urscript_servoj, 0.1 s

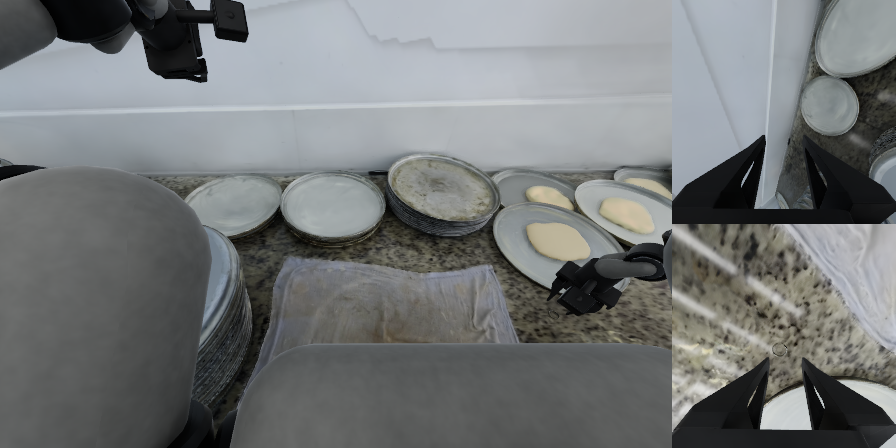R joints -25 80 -43 -78 -33 -46 -44, 345 -471 42, -7 11 -99, 82 58 1, 39. L joints -33 87 3 -140 6 48 -54, 559 297 491, 77 6 -64, -62 -15 -77, 46. Torso joints 682. Base. Camera 63 60 609, 70 0 -72, 0 -100 -1
servoj([-0.4287, 1.4021, -0.7453, -1.3644, -0.5790, -0.8106, -0.7600]) # right
rq_move(144) # right
servoj([-0.5747, 1.5262, 0.0579, -2.4413, 0.1117, 0.8345, -0.9402]) # left
rq_move(126) # left
set_torso([0.682])
set_base([0.000, 0.000, 0.0000])

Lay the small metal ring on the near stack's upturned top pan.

servoj([-0.4265, 1.4077, -0.7460, -1.3644, -0.5812, -0.8126, -0.7554]) # right
